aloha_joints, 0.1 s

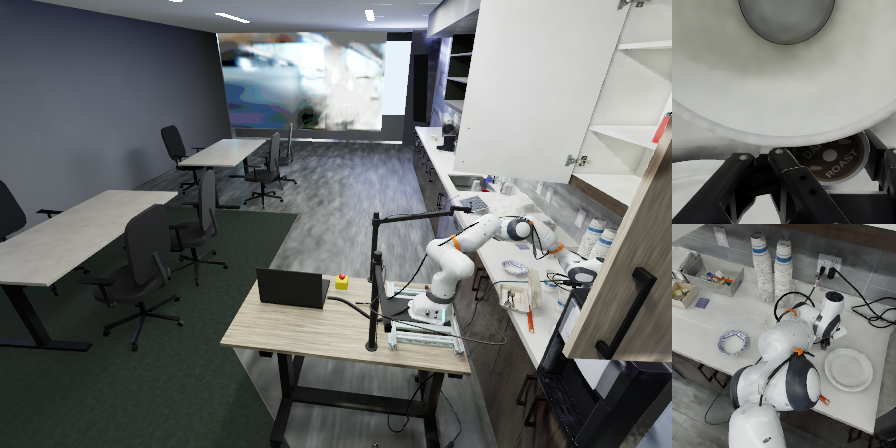R joints 34 59 -36 -81 35 129 74, 716 76 29, 0 -5 -100, 100 9 0, 51. Camera -340 -1300 1191, -13 88 -46, 99 15 0
[0.589, 1.025, -0.622, -1.412, 0.617, 2.243, 1.290, 0.58]

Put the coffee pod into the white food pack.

[0.627, 0.931, -0.664, -1.474, 0.586, 2.202, 1.289, 0.13]
